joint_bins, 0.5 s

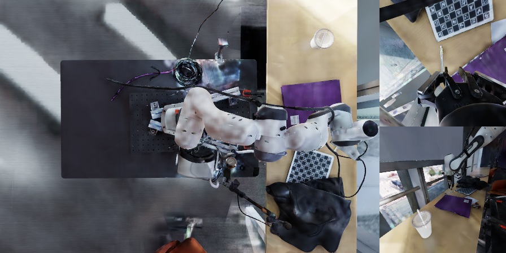R joints -15 50 15 -82 -23 132 -45, 728 -59 79, 3 -9 -100, -82 57 -8, 36. Camera -12 -57 2005, 0 1 -100, 100 2 0

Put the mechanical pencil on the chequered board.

123 146 133 158 133 112 106 108
